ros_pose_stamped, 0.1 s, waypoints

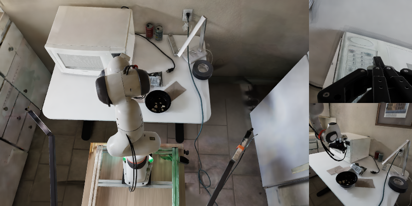R 569 160 163, 44 15 -89, -35 94 -1, 0. Camera -294 -109 1428, 45 2 -89, 4 -100 0
pose: {position: {x: 0.5695, y: 0.1596, z: 0.1627}, orientation: {x: -0.171, y: 0.956, z: 0.038, w: 0.235}}
gripper: {position: 0.0002}

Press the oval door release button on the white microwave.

pose: {position: {x: 0.5795, y: 0.1600, z: 0.0927}, orientation: {x: -0.156, y: 0.956, z: 0.038, w: 0.246}}
gripper: {position: 0.0000}
